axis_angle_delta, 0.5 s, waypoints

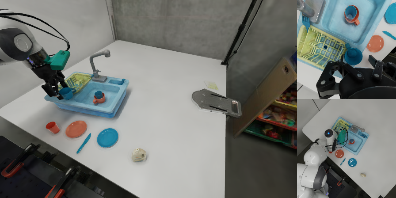R 462 209 138, 6 -10 -99, -82 -58 1, 84. Camera 203 -357 563, 65 27 -71, 40 -92 1

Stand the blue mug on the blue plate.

position: 1.0 0.2 -0.7; rotation: 0.27 -0.44 -0.86 0.5; gripper: 3.8
